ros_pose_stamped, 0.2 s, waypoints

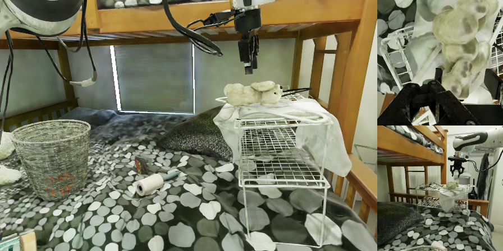R 754 30 503, 19 2 -98, 86 48 18, 59. Camera 193 -470 560, 52 80 -30, 83 -55 -4
pose: {position: {x: 0.7536, y: 0.0299, z: 0.5025}, orientation: {x: 0.509, y: 0.855, z: 0.056, w: 0.078}}
gripper: {position: 0.0593}

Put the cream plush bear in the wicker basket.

pose: {position: {x: 0.7569, y: 0.0470, z: 0.4743}, orientation: {x: 0.501, y: 0.860, z: 0.056, w: 0.082}}
gripper: {position: 0.0886}
